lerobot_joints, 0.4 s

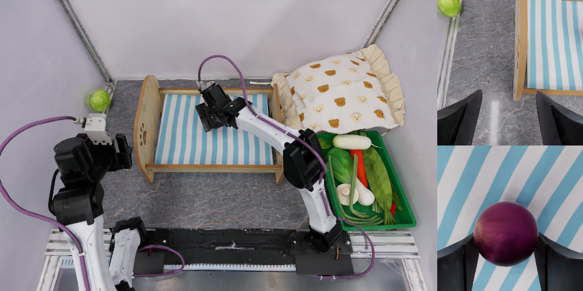R joints 43 125 110 -36 11 11, 417 56 122, 58 30 -76, 47 -88 1, 63. L joints 14 37 64 -54 13 6, 201 320 301, 90 0 -44, 0 -100 0, 67. Camera -161 9 949, 50 3 -87, 1 -100 -3
{"right_j1.pos": 43.0, "right_j2.pos": 124.7, "right_j3.pos": 110.3, "right_j4.pos": -36.1, "right_j5.pos": 10.8, "right_j6.pos": 11.2, "right_grip.pos": 73, "left_j1.pos": 14.2, "left_j2.pos": 36.7, "left_j3.pos": 63.8, "left_j4.pos": -54.1, "left_j5.pos": 12.8, "left_j6.pos": 6.5, "left_grip.pos": 77}

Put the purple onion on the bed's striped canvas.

{"right_j1.pos": 43.2, "right_j2.pos": 124.2, "right_j3.pos": 111.0, "right_j4.pos": -37.5, "right_j5.pos": 10.9, "right_j6.pos": 11.6, "right_grip.pos": 98, "left_j1.pos": 14.2, "left_j2.pos": 36.7, "left_j3.pos": 63.8, "left_j4.pos": -54.1, "left_j5.pos": 12.8, "left_j6.pos": 6.5, "left_grip.pos": 79}
